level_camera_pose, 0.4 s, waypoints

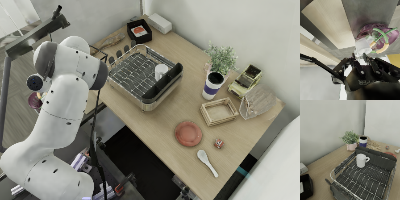R -578 963 711, -21 80 57, -91 6 -41, 38. Camera 1168, 0 85 53, 100 0 0
R355741428479580557409506459038

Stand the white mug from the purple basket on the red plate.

R352747434480579558409507459038
